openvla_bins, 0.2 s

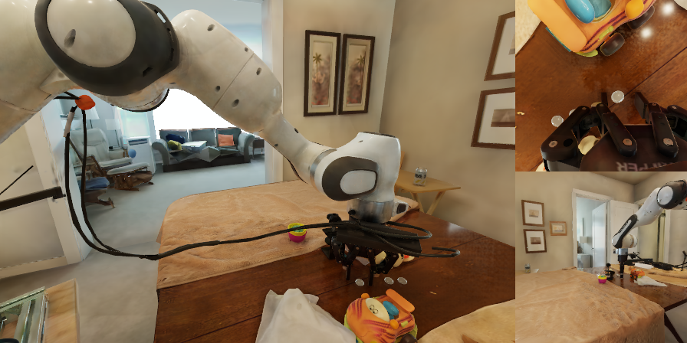R 247 257 510, 2 96 27, -92 -8 37, 45. Camera 405, -2 -97 -26

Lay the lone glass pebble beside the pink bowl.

128 130 129 128 128 128 131
